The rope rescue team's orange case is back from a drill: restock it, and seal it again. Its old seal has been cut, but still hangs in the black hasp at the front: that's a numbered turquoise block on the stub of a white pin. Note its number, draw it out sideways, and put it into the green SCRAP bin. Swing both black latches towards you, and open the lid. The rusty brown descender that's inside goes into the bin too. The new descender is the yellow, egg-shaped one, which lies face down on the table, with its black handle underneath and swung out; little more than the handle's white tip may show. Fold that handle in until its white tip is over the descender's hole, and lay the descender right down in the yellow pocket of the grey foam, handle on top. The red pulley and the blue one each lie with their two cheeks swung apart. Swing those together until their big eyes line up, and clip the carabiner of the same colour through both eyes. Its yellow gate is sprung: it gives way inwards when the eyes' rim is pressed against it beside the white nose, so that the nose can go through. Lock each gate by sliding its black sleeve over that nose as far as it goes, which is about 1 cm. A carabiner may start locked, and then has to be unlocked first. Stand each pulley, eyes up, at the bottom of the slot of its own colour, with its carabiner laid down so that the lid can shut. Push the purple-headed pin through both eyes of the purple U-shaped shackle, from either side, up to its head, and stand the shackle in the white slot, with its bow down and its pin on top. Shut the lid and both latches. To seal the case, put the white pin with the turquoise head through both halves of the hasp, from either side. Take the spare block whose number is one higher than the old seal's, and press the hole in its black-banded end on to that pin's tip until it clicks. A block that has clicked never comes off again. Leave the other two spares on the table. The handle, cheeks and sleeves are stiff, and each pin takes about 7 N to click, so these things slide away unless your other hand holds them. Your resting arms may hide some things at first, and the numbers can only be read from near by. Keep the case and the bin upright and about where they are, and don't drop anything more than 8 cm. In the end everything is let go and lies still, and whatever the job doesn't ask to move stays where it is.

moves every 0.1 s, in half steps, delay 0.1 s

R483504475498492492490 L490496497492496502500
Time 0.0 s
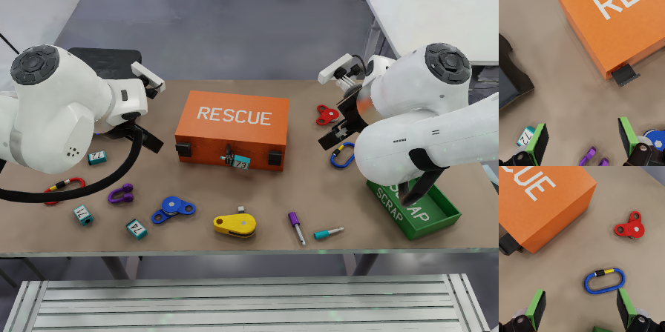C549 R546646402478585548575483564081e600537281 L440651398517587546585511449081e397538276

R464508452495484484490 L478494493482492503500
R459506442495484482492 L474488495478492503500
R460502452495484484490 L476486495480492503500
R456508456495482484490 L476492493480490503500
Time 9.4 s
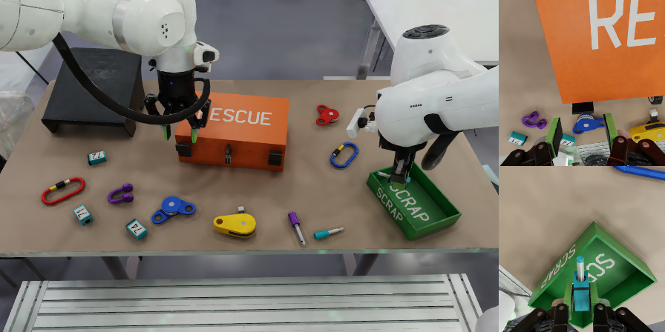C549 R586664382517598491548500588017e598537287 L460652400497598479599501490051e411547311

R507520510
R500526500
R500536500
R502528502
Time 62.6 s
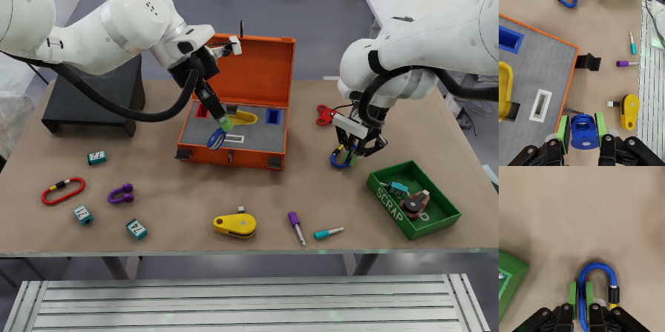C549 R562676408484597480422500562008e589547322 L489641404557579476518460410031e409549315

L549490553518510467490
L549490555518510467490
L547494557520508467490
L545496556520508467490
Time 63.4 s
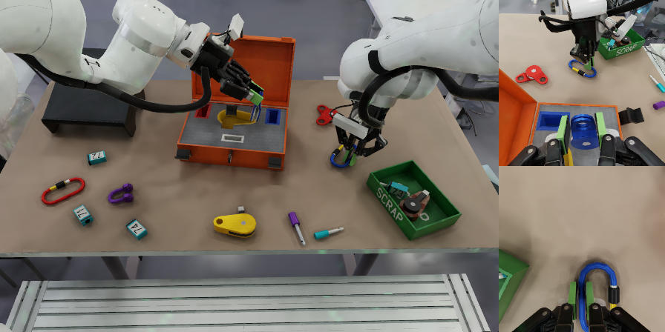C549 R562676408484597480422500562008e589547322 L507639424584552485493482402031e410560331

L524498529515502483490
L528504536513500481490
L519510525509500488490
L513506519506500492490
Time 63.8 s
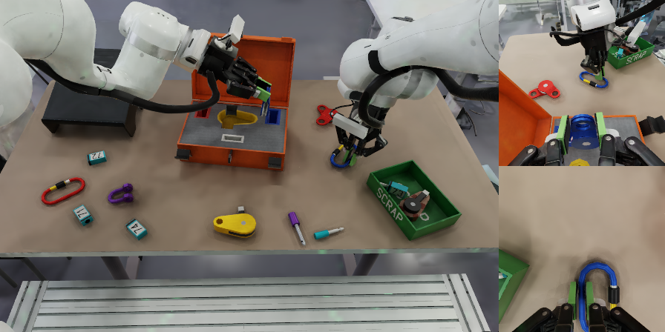C549 R562676408484597480422500562008e589547322 L511640429589545488491491401031e410564335

L511506513506500492490
L511514513506500492490
L509514513504500494490
L509508513504500494490
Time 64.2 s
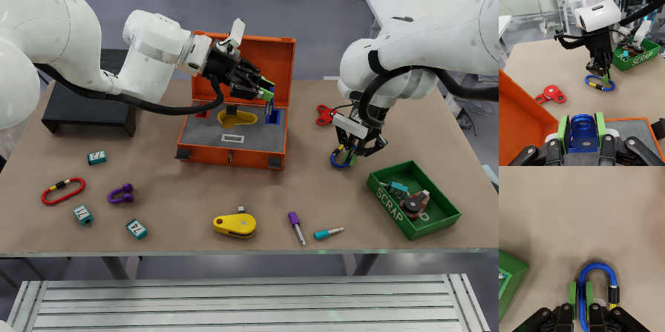C549 R562676408484597480422500562008e589547322 L513641431591541489490496401031e410567338

L509506513504500494490
L507512512504500494490
L505508510504500496490
L504502506
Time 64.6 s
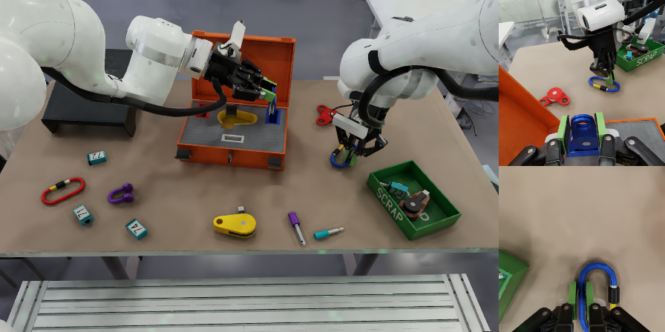C549 R562676408484597480422500562008e589547322 L514643433592538490489499401031e410569340

hold
hold
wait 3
L504514500504500496490
L506526498506500494490
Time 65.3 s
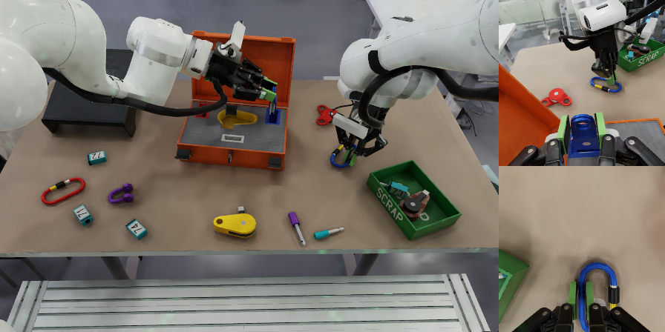C549 R562676408484597480422500562008e589547322 L514643434592537490489501401031e410571341

L504540498
L500540500
L498522502
L500520502
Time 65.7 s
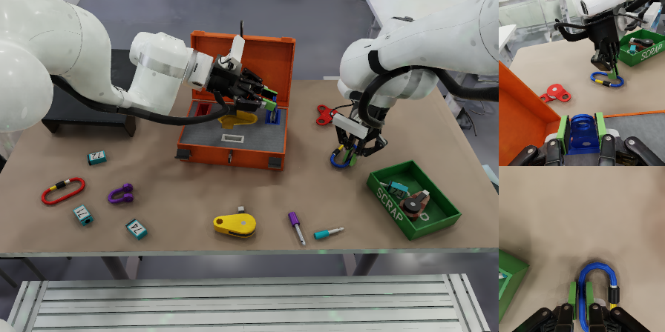C549 R562676408484597480422500562008e589547322 L515651433593536491490502401031e410573342

L500518502
L502526500
L502516502
L502508502
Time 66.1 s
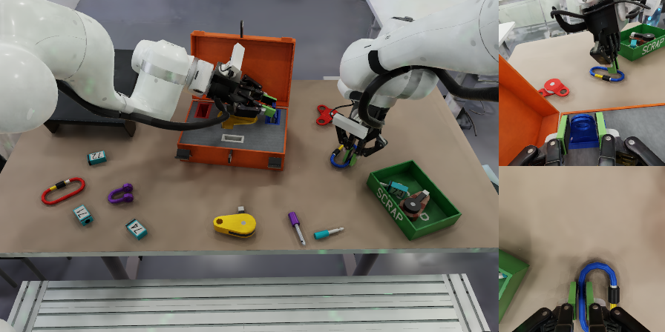C549 R562676408484597480422500562008e589547322 L515656433593536491490502401031e411575344

L500510502
L500516500
L500516500
L500512502
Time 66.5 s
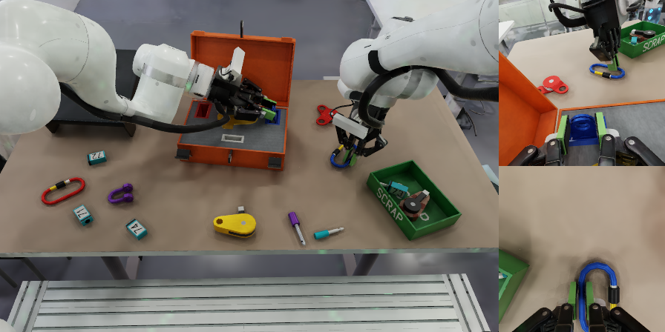C549 R562676408484597480422500562008e589547322 L515658433593536491490502401031e411576345

L500510502
L500506502
hold
hold
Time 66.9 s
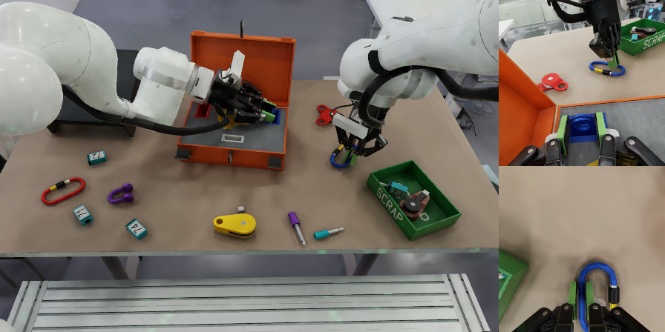C549 R562676408484597480422500562008e589547322 L515660434593536491490502401031e411577345

hold
hold
L500500500500500500514
L500500500500500500511
L500500500500500500511
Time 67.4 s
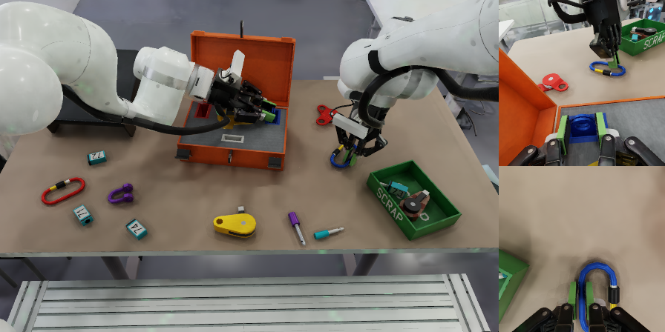C549 R562676408484597480422500562008e589547322 L515659434593536491490502401037e411577345

L500500500500500500505
hold
hold
L488476501
L476452503
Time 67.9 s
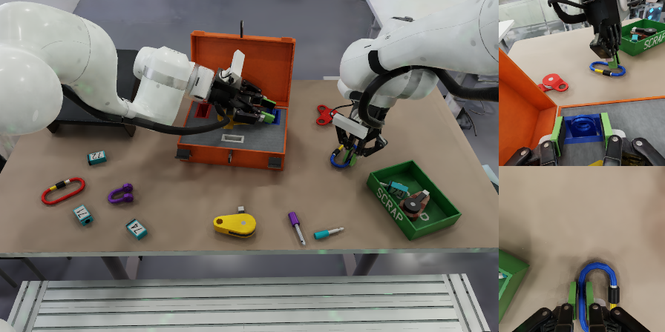C549 R562676408484597480422500562008e589547322 L515658434593536491490503401042e410576344

L465446480486500503500
L466462456470500504500
R484476493 L473478448468500506500
R469450486 L474478457470500506500
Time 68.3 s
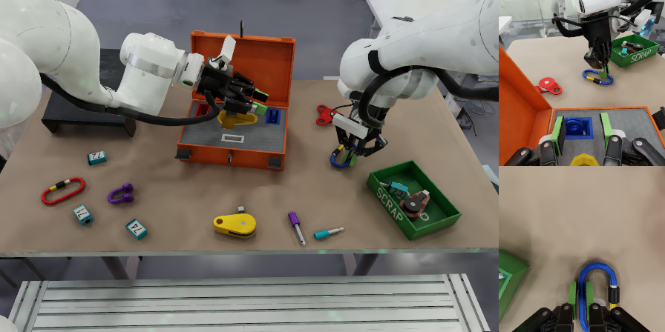C549 R561675408484597480422500562008e589547321 L509649429593535487491489401042e407570341

R471450486 L480484469478500505500
R467466482504500500493 L481488473482500503494
R457480480506498502493 L483490473480500505494
R439470473510498503493 L482484469480500507500
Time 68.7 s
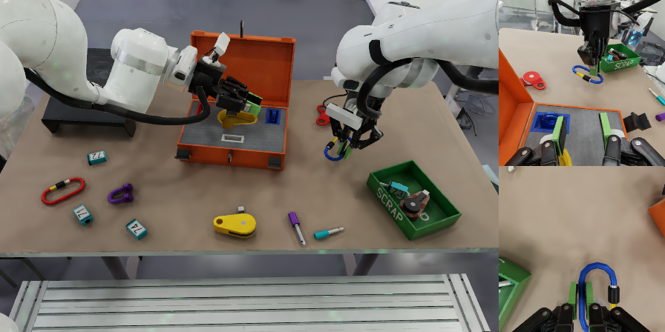C549 R553666404484597482421498561008e590544315 L505646422592535481492470405035e406565337

R459474480506500502493 L485486479486500505500
R467478482510500503493 L485490477486500503500
R455476482514498505493 L483490473480500505500
R435464471518496505493 L480482467478500507500
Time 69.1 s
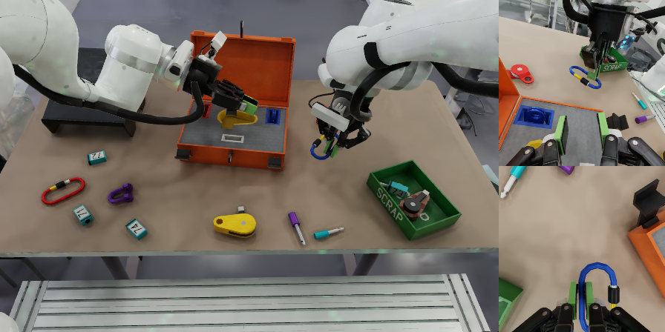C549 R543660400481598489421492560008e591541308 L502643417591535477494457410035e405562334

R459476476512498503493 L485486477486500505500
R469482484512498503493 L487490477486500505500
R457476484514496505493 L483490473482500507500
R437464473518496505493 L478482469480502507500
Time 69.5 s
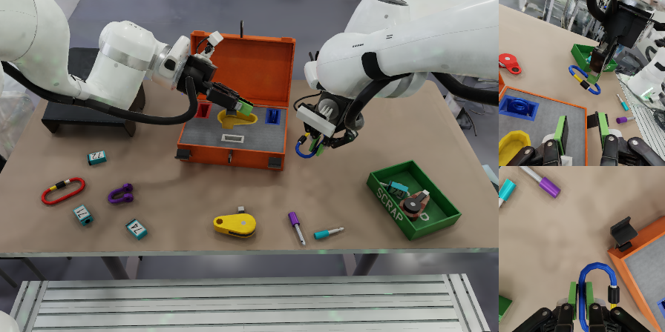C549 R533654396479598498419484557008e594539301 L499640412589535473496446416035e404560331

R459476478512500503493 L483486477486500505500
R467482484512500503493 L487492477486500505494
R457476484514496503493 L485490473482500507494
R439462473518496505493 L480480469480500509500
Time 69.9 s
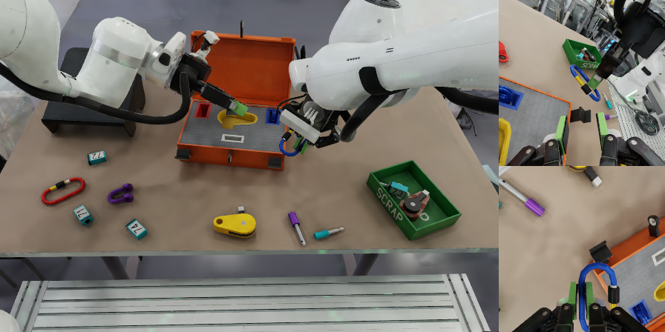C549 R523648392477597507419476553008e596538295 L496637407588535468498436423029e403557329

R461476478512498503493 L483486479486500505500
R467480486512498503493 L487490477486500505500
R455476484514498503493 L485490473482500507500
R437464473518498503493 L480482469480500509500
